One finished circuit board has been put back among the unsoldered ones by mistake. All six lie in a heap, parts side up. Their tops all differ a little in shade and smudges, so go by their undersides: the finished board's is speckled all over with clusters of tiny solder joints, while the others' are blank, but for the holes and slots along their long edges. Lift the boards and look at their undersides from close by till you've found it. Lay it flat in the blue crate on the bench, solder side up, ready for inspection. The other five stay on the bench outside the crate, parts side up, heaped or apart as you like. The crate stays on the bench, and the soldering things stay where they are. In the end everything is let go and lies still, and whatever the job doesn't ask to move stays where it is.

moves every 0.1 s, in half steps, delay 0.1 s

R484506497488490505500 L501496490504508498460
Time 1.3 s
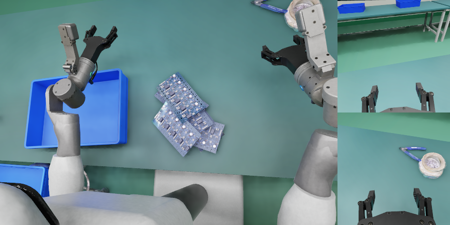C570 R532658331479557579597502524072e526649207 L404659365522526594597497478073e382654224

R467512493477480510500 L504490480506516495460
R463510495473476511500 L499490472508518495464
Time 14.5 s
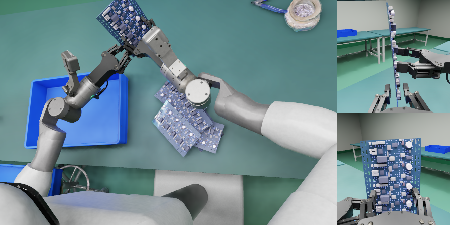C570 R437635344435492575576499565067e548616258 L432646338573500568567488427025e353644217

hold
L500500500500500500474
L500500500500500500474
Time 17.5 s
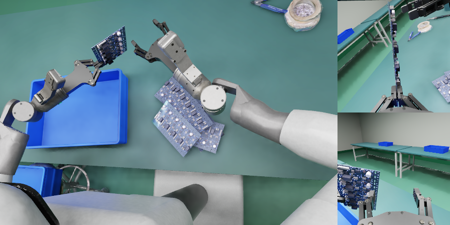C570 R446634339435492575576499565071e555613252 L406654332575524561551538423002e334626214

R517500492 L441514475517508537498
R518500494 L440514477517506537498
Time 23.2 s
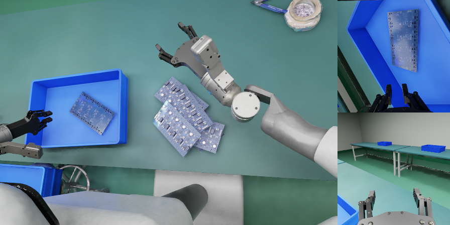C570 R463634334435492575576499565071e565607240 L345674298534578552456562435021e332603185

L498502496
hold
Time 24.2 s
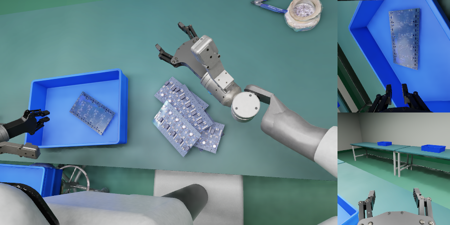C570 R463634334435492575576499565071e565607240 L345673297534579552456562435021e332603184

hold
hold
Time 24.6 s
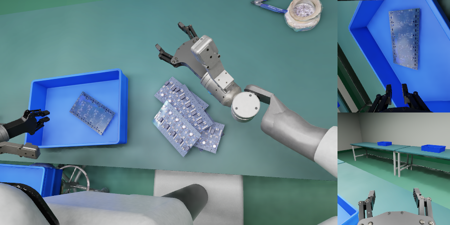C570 R463634334435492575576499565071e565607240 L345673297534579552456562435021e332603184

hold
hold
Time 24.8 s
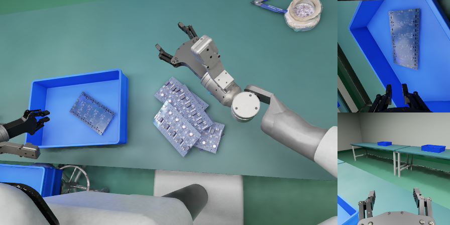C570 R463634334435492575576499565071e565607240 L345673297534579552456562435021e332603184

done
